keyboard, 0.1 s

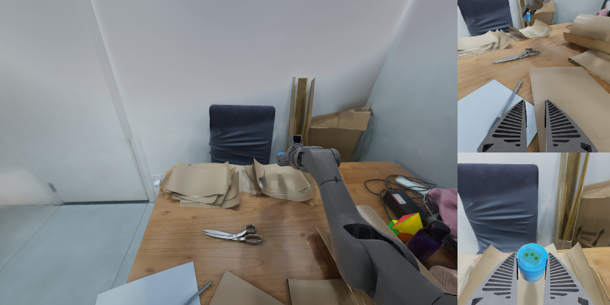R 280 531 777, 2 56 83, 100 0 -2, 57. L -80 607 145, 46 58 67, 83 0 -56, 38. Base. Camera 657, 0 54 84, 100 0 0

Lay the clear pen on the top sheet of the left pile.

R> a1 f14 w1 x41 L> d6 f9 w9
